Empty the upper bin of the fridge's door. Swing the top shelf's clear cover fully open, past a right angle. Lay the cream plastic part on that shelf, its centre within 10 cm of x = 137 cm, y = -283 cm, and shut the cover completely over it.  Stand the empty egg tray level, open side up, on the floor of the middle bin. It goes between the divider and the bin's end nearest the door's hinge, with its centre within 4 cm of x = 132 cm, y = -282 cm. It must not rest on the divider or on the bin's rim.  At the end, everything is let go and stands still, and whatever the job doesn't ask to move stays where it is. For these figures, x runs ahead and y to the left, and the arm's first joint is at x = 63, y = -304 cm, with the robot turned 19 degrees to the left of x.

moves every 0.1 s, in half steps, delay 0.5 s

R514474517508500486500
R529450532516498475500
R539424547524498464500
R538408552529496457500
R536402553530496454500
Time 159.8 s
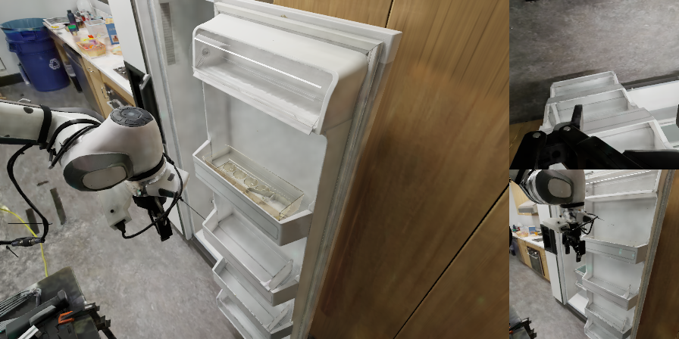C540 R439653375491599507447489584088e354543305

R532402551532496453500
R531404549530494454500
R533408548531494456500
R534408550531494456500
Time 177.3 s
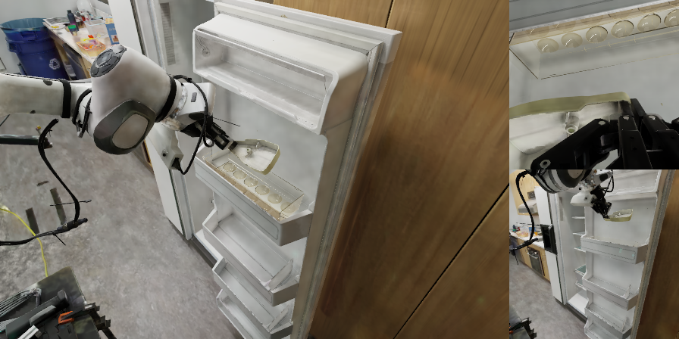C540 R487606405553575540447493584005e361543310

R484378534505492497495
R512430548504492498495
R535480561501494502495
R539510554499496503495
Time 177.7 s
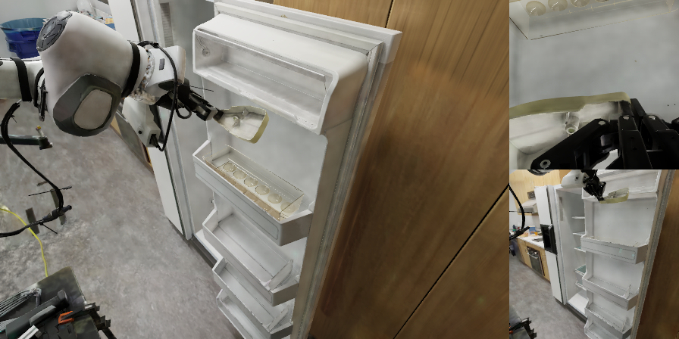C540 R481587406558567547443490582005e353543303

R549518560497496504495
R554510562
R559498566
R559494566
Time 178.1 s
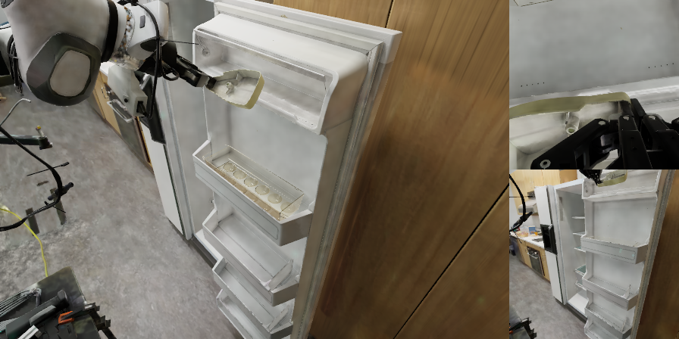C540 R479568409560561552441490580005e351543301

R547492557
R541494551
R536494544
R531494540
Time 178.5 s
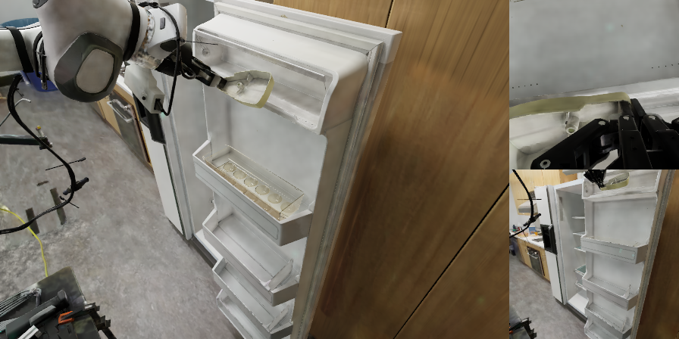C540 R485571415559563551441490580005e357543307

R526494536
R521500530
R516504525
R512508523
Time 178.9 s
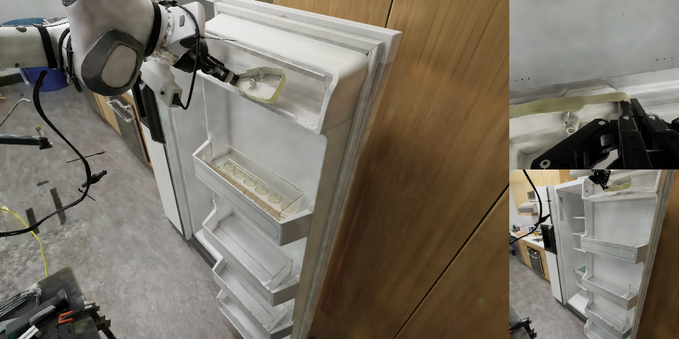C540 R491572421559563551441490580005e363544313

R511510521
R510506519
R508502519
R507498517503494501495
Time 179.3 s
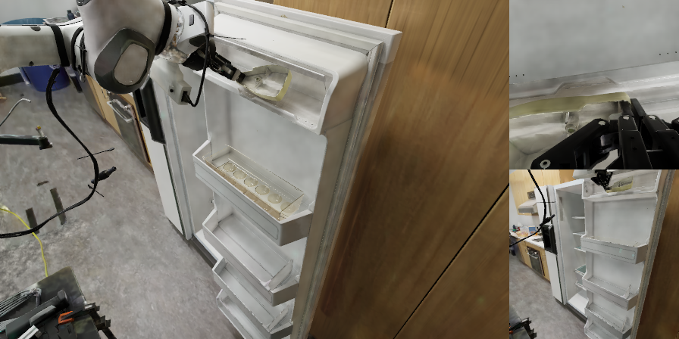C540 R495572424559562551441490580005e367545317

R504494516503494501495
R503494514
R505494513
R505494513
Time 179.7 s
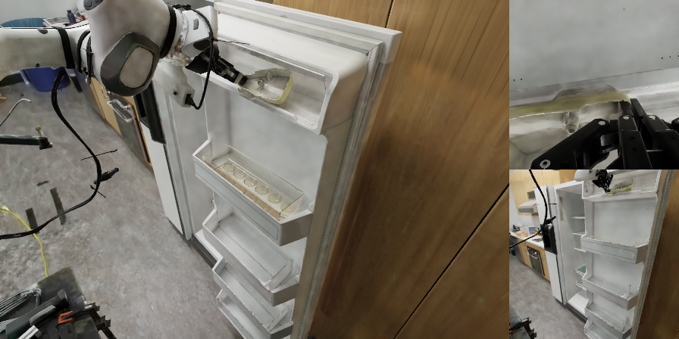C540 R496574425559563551442490581005e368545318

R504496511
R503498510
R501500506
hold
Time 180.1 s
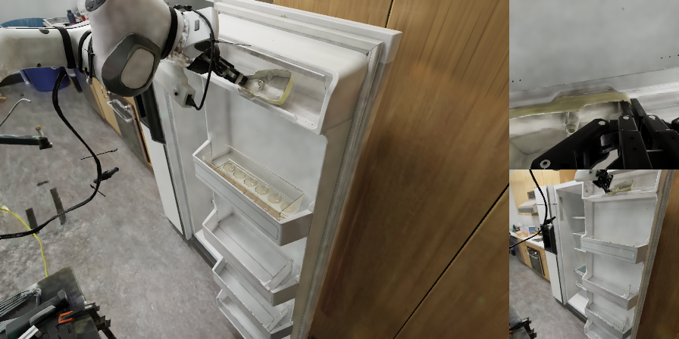C540 R496574425559563551441489580005e368545318

hold
R500500496
R499500494
R499502494
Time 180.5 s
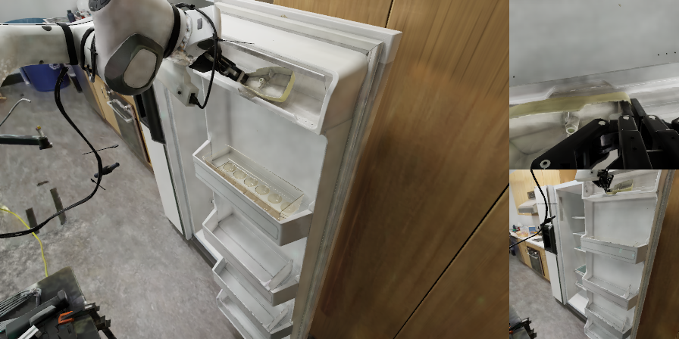C540 R496574427558562553440489579005e369545319

R499502494
R498502496
R496500497
hold
hold
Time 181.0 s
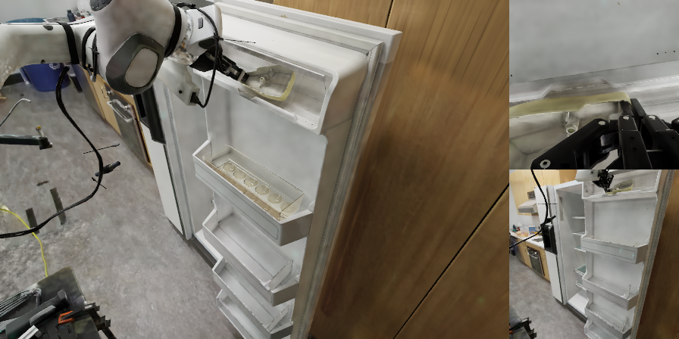C540 R497574427558562553439489579005e369545319

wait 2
R496496497500500500517
R495494496500500500517
R478480480505508504516
R463468465510514510507
R451460456517524518500
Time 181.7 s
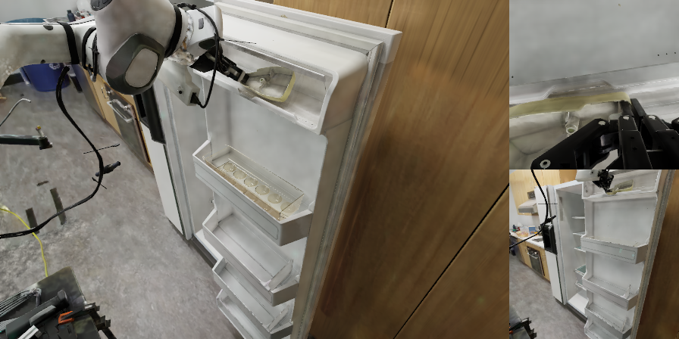C540 R497574427557563553440489579005e369545319

R441460450521530525500
R444470455521534527500
R451480460522538529500
R460488467524540528500
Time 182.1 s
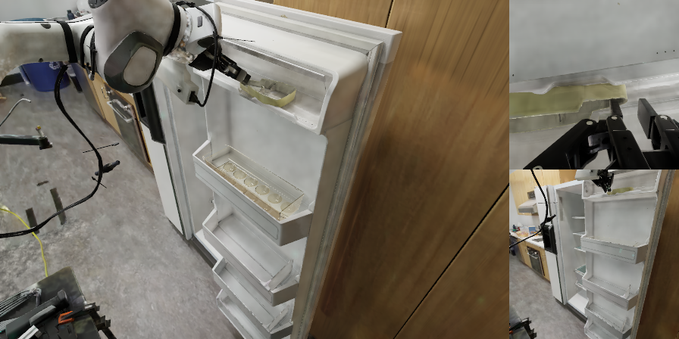C540 R496572426557562553440488579022e368545318

R464490472525540530500
R468492474525540530500
R470490473525540530500
R477488478525542530500
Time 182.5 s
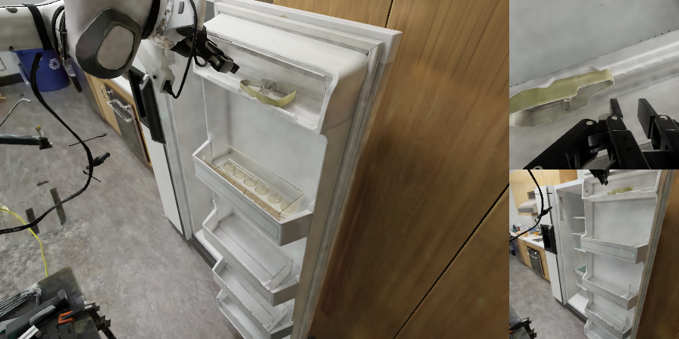C540 R489564422556563553453472584022e363544314

R482486483525542530500
R493486492524542528500
R504484503524542528500
R515482510525542530500
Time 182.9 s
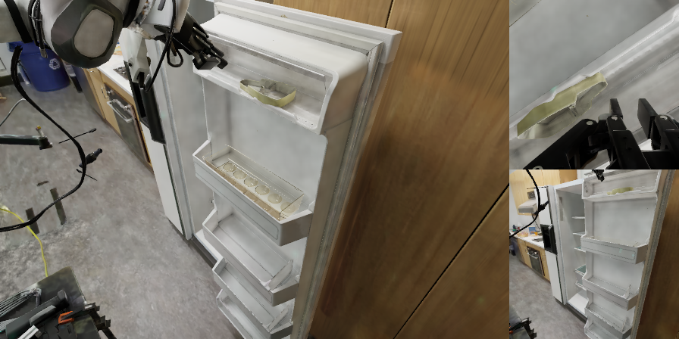C540 R483560419556565552473455585022e359543311

R523482517525542530500
R530482522525542530500
R537482526525542530500
R539482529525542530500
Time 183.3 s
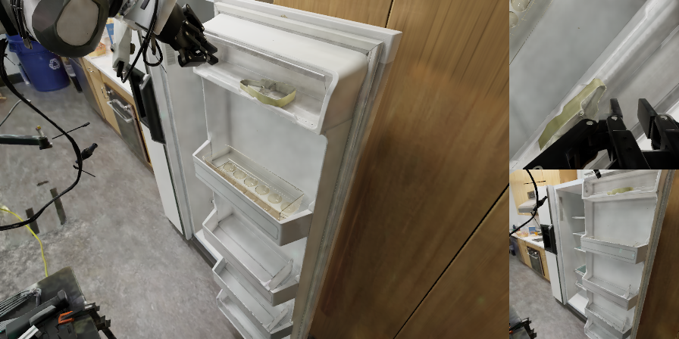C540 R480557418555567550496442581022e357543309

R540480531525542530500
R539480529524542528500
R539480529524540528500
R535488522517530518500
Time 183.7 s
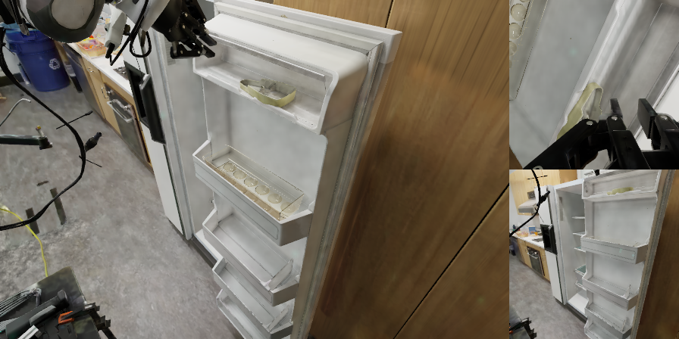C540 R479554419553569550520433572022e358543311

R529494516510522510500
R525500509505514504500
R522504506502512504500
R520504503501510502500
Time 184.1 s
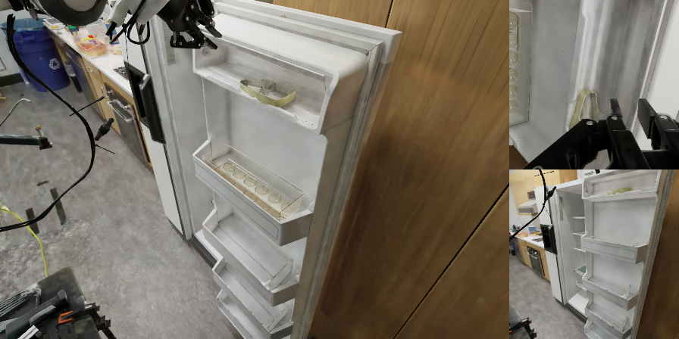C540 R481550423551571549542430558022e362544315

R518504504501510502500
R515504503500508500500
R511504503
R505502502
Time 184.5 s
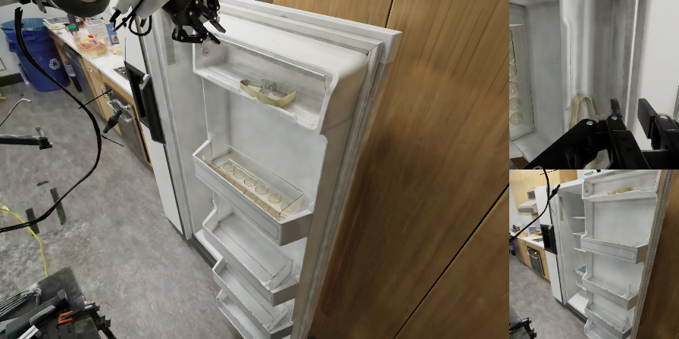C540 R483549425550571549550429550022e365544317

hold
hold
hold
hold
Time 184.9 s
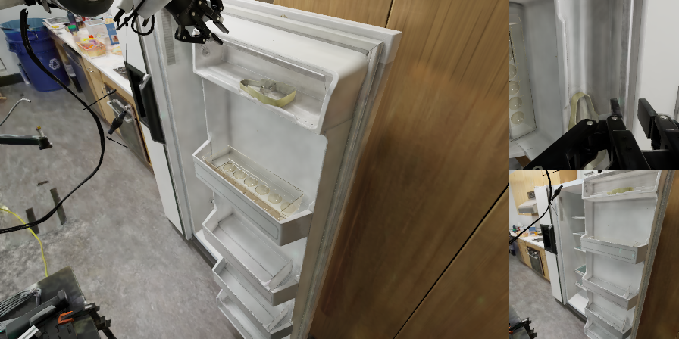C540 R485549425552571548552430548022e367545318

hold
hold
R502514504
R507528508
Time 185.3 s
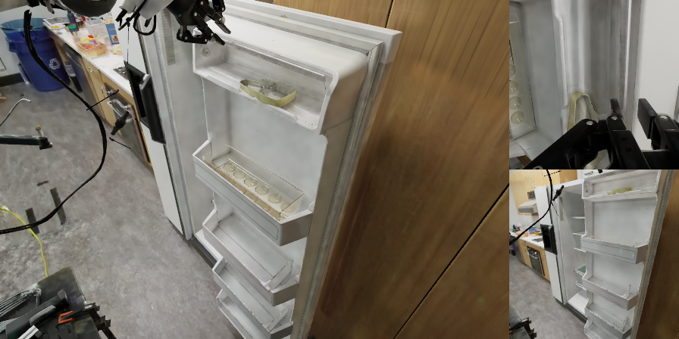C540 R485549425552571547553430548022e367545319

R509534509
R509538509
R508532507
R506526506
R496522497509498491500
R487520489515498485500
R475530479523498476500
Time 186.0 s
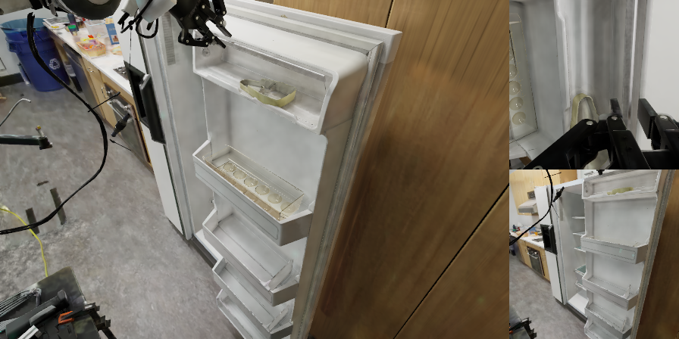C540 R486552426552572547553431548022e368545319

R461536466528498469500
R454546457534498466500
R451554452536498465500
R452564449533498464500
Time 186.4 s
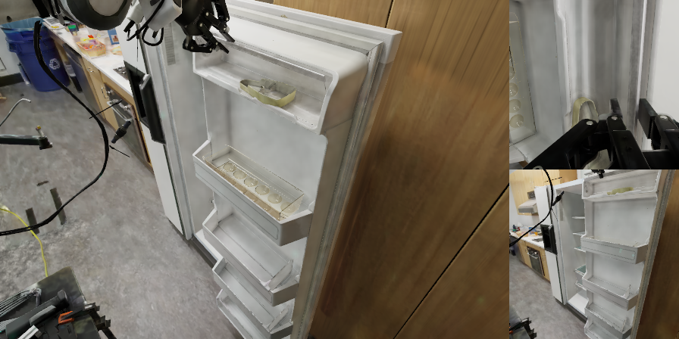C540 R488555427553570548552429547022e367545319

R455570451533500464500
R463572457527500470500
R471572463520500478500
R477568469512500484500
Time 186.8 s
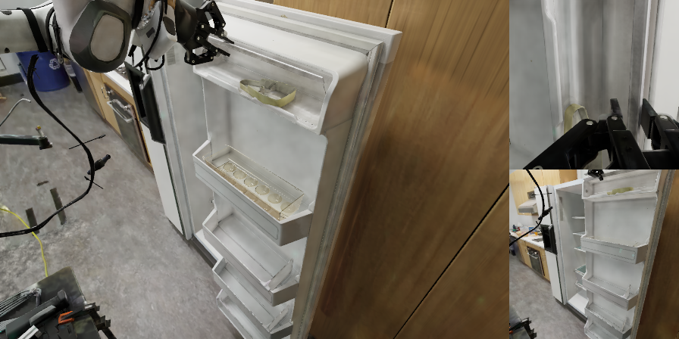C540 R487557428563552558538415535022e361544314

R485552476507500492500
R490538481503500494500
R494524481
R494520481
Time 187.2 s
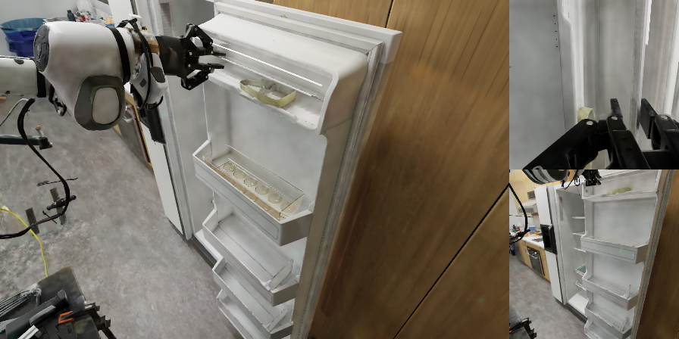C540 R483563424570528565521404519022e358543310

R494518481
R492520481
R492520481
R493516483
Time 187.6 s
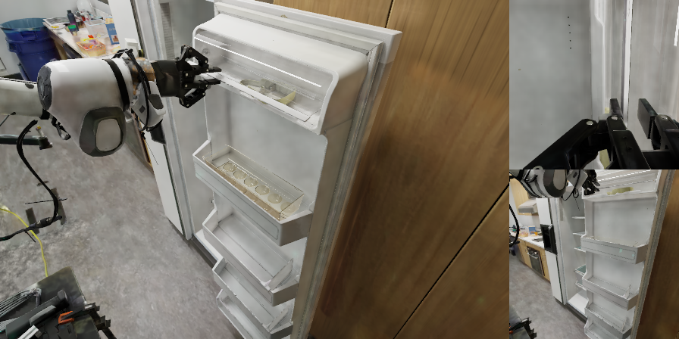C540 R481570423571523566518403515022e359543309

R495512482
R496508484
R498504483
R497504486
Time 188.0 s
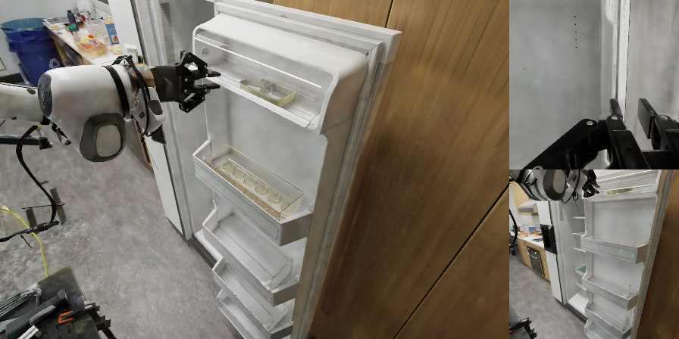C540 R480573422571523566517403515022e360543309

R497504486
R496504489
R497502490
R496500493
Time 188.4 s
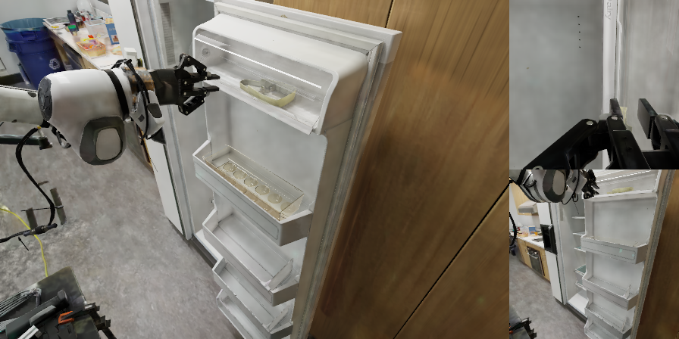C540 R480574422571523566517403515022e360543309

R497498495
R496496497
R496496497
hold
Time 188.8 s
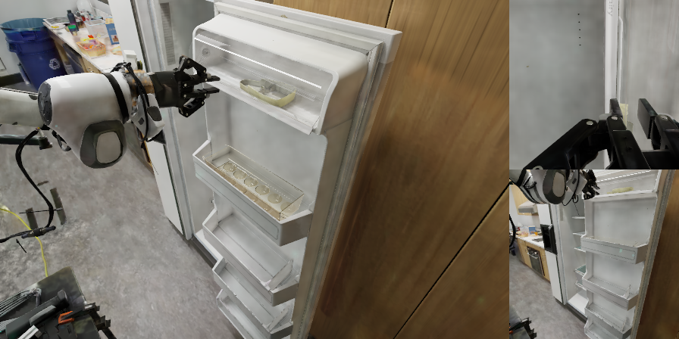C540 R480574420572522566516402514022e360543309

hold
hold
hold
hold
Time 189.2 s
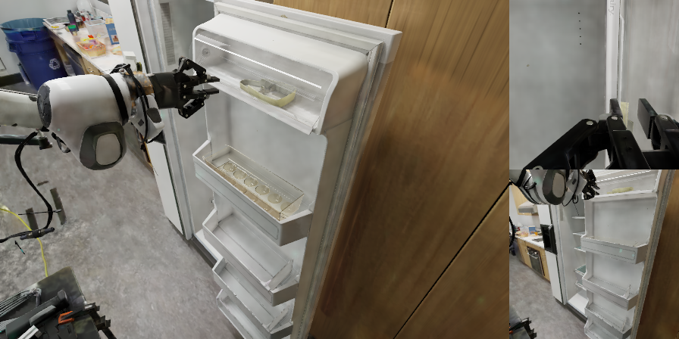C540 R479574420572521566516402514022e360543309

R481514481490500507495
R459524463484500516495
R454524457483502518500
R452534449478502526500
R458550443473502530500
R472570445469502535500
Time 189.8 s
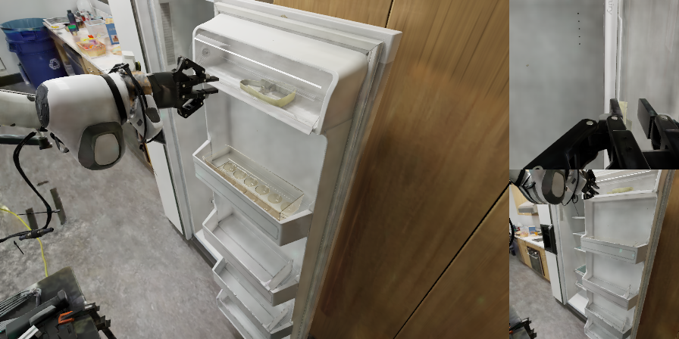C540 R479574420572521566516402515022e359543307

R486580449467502536500
R498586455466502539500
R508590464466502539500
R520588473465502537500
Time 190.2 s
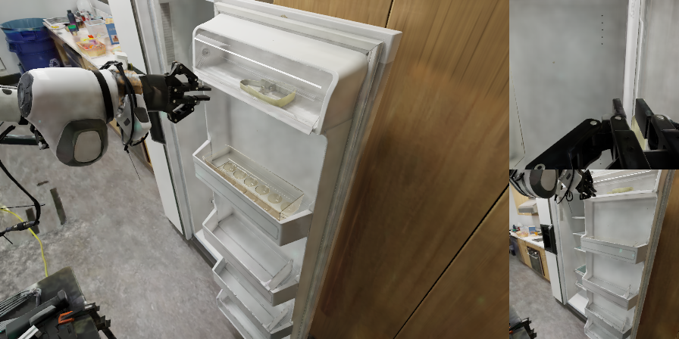C540 R473579415569535564525406524017e352543303

R529584482465500537500
R542586493466500534500
R554588503468502533500
R556572511475502525500
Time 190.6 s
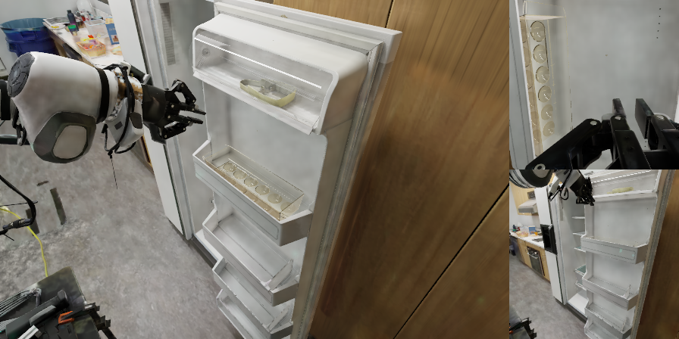C540 R470592407560558556542418540017e345543300

R562570518477502524500
R567572523478502526500
R571574525478504526500
R577576529479504525500
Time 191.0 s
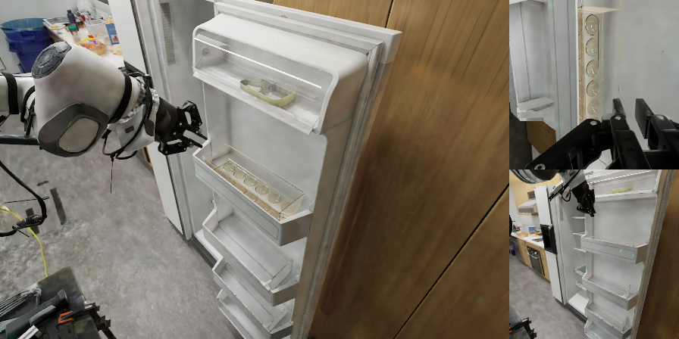C540 R470605402546577544555436553017e347543303

R576574531480504522500
R572566532482504521500
R565556528484506518500
R555538525490506515500
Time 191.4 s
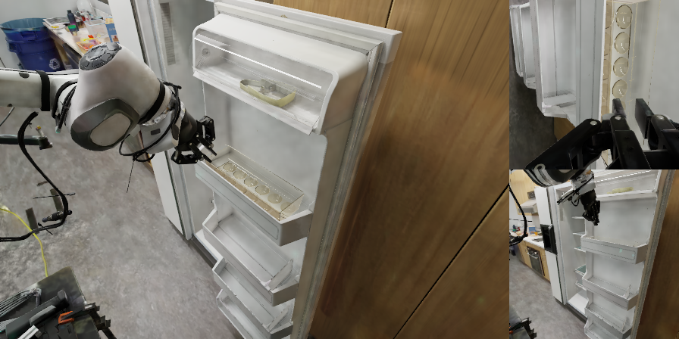C540 R475616401536587534562451561017e357543310

R547532520492506511500
R541526517494506510500
R537524514494506510500
R534522513494508510500
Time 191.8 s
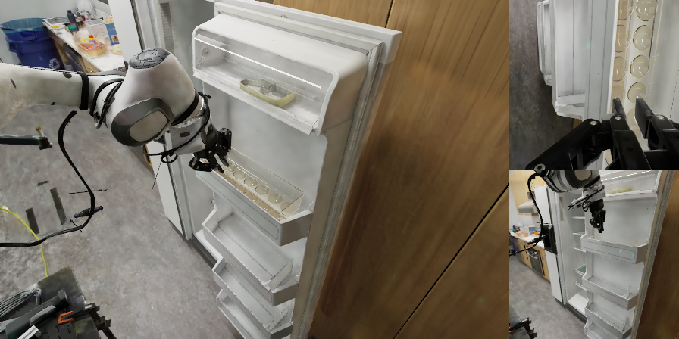C540 R482627403526593525565464567017e369545318

R534522513495508507500
R534522513495506507500
R532522512495506507500
R531520511495506507500
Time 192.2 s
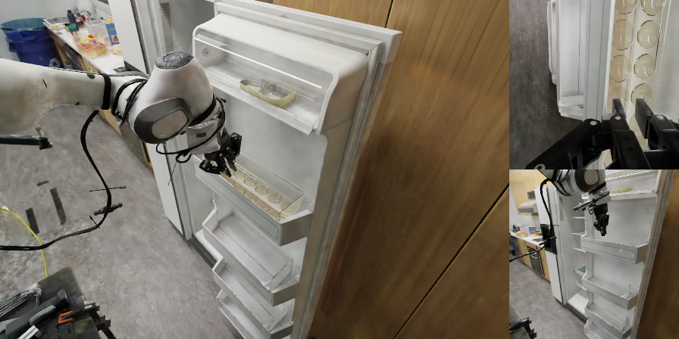C540 R486632405521595520567470568017e376548322

R528516510497506506500
R525512509498508505500
R522508506499508503500
R519506506499508503500
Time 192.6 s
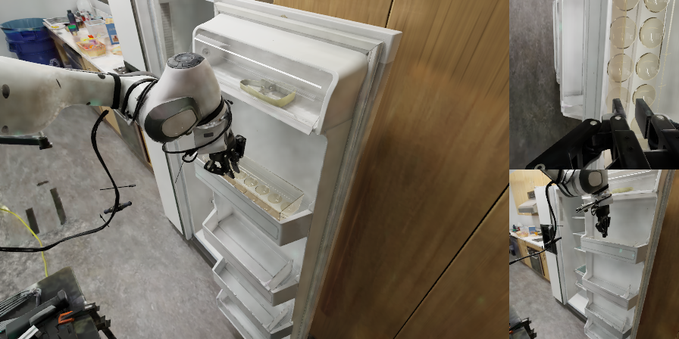C540 R488634406519597518568474569017e379549324

R517506507499506503500
R517506507499506503500
R515508506501506502500
R512506505
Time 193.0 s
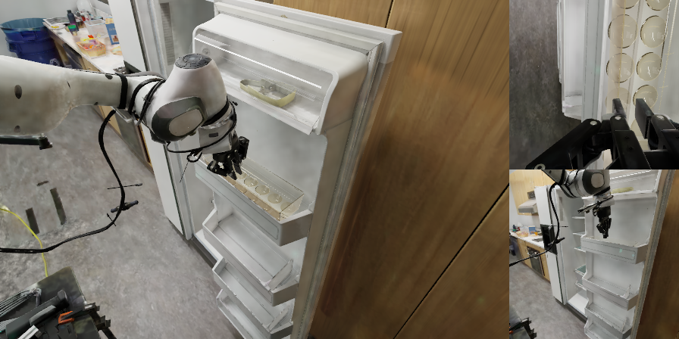C540 R489635406517597516568476569017e381550326

R505504504
hold
R496498502
R496498500
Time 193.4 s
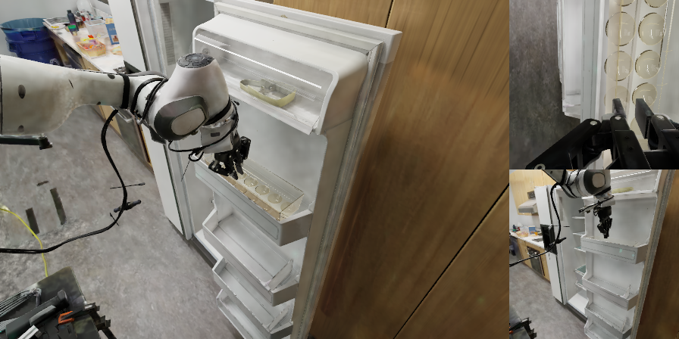C540 R490636407517597516569477568017e382551326

R497498499
R498498496
R498498496
R498498496
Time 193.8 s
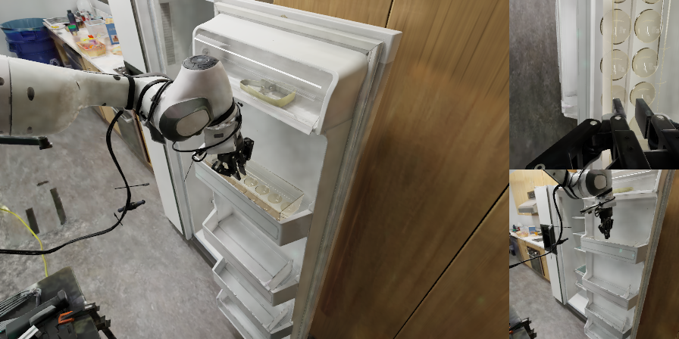C540 R492637407517597516571477567017e384552327

R496498497
R496498497
R496498497
R496514497493500504500
R494530497485500510500
R496548500487500509500
R505564509494502506500
R509556513
R506550511
R501540506
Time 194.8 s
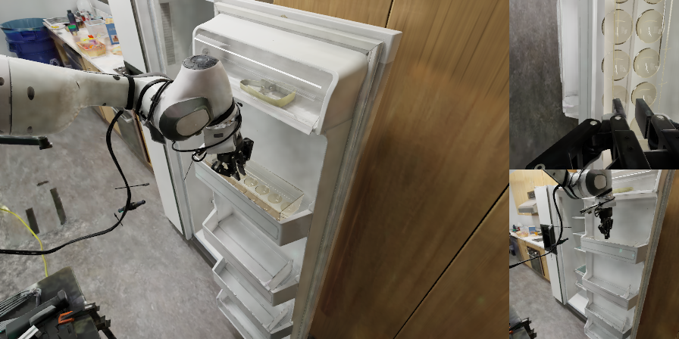C540 R491637406516598514571479568017e384552327

R501530506
R500522504
R500518504
R497514504497500499483
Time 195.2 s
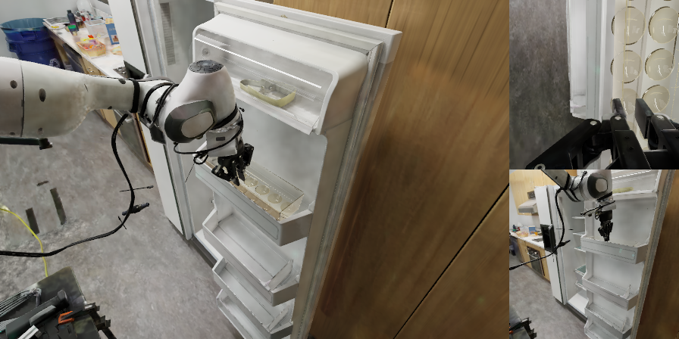C540 R491641406514598511571483568017e386553329

R496510502497500499483
R497508499498500501485
R500502500500500500495
R499482498503500496500
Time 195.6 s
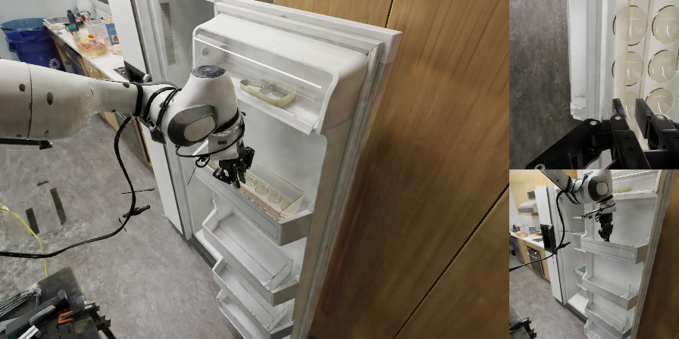C540 R491644407513599511572483568017e387554329

R499462498505500493500
R498438496511502487500
R496416497516502482498
R493396495522502477498
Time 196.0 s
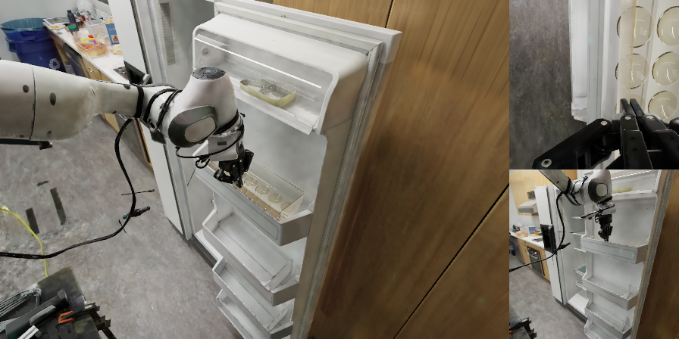C540 R491645407513599510572484568002e387554330

R488384491525502475498
R487390489526502477498
R484402488525504479498
R486432487519502485498
R488460491513502491498
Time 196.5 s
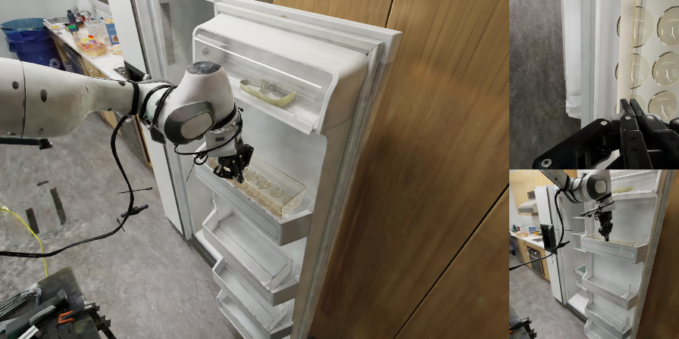C540 R492640408517598513571479567002e385553328

R492478493511500494498
R496486497510500497498
R499484498510500497498
R500482500510500497498
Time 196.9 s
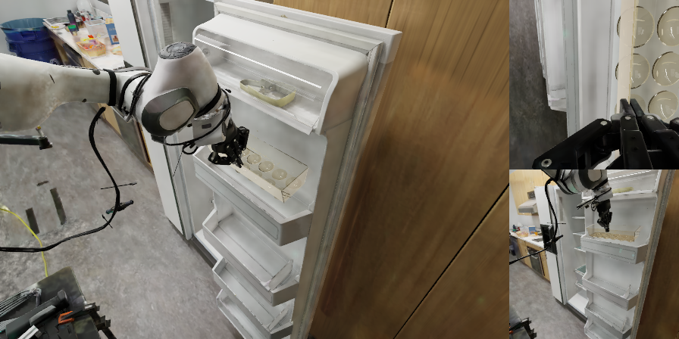C540 R491626407528594521568465564002e378548323

R499482498507500496498
R496486497
R495492498
R496498500
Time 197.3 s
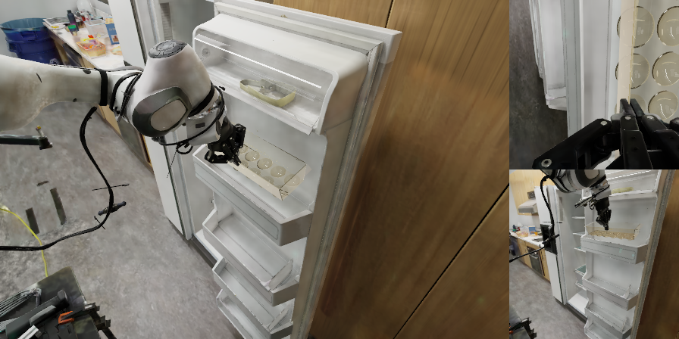C540 R490624406530593523568463563002e375547321

hold
R502504504
R502502504
R502502504
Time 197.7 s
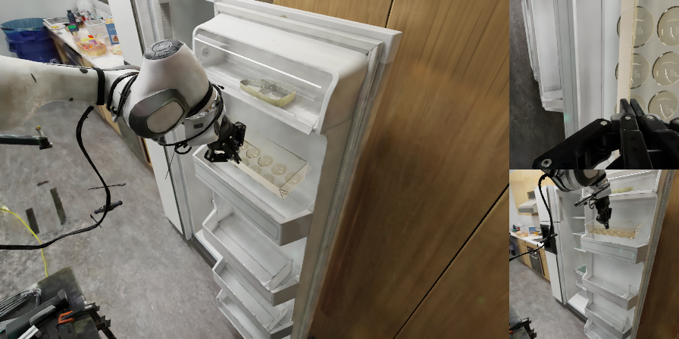C540 R490622406531592526568460561002e373547320

R504500503
R504500503
R504500503
R504500503
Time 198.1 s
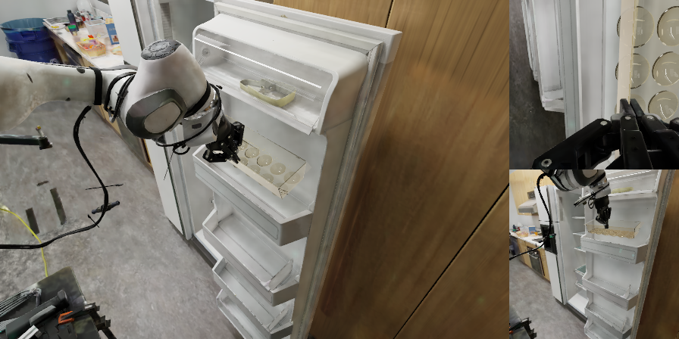C540 R489622406531591526568459562002e373546320

R504500503
R482498483498500501498
R458494464
R445492453497500504498
R425490438496500505498
R413488429494498506498
R402492421495498507498
R420494436495500507498
R419500435493500508498
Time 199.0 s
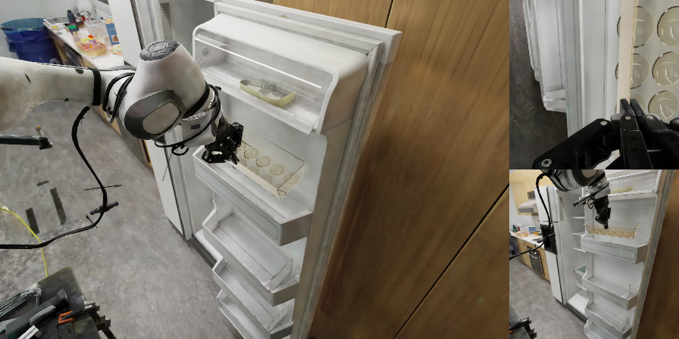C540 R488622405531592526568460562002e371546319

R415506432491500509498
R410510426490500510498
R428508439493500508498
R430522442491500509498
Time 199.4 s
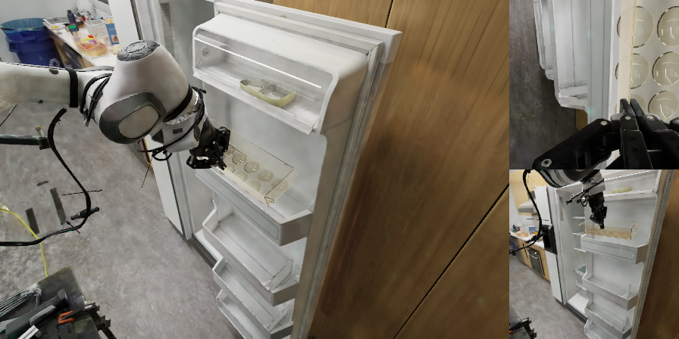C540 R480620397530592524568462562002e363544313

R431540444491500509498
R428558443488500511498
R441574455490500510498
R455584468490500507498
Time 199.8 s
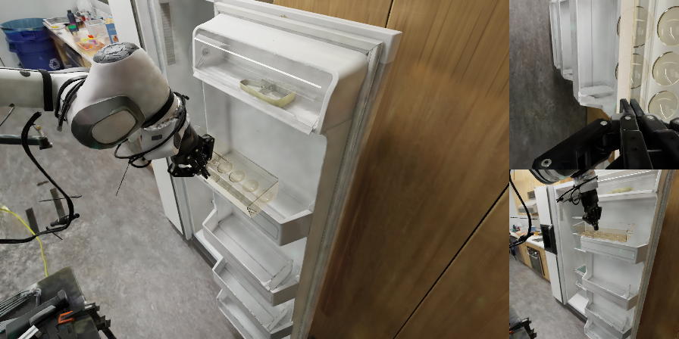C540 R470621389526594522569466563002e355543308

R469590480492500507498
R481568490495500503498
R488572499494498501498
R494578506494498501498
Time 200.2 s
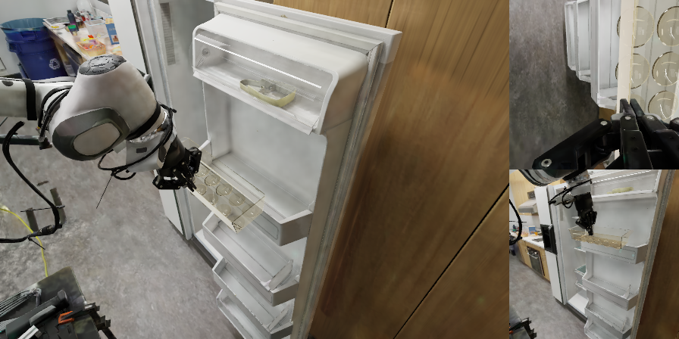C540 R463626384523595519571470564002e350543304

R496590509494500501498
R498572508
R499576507
R499580507
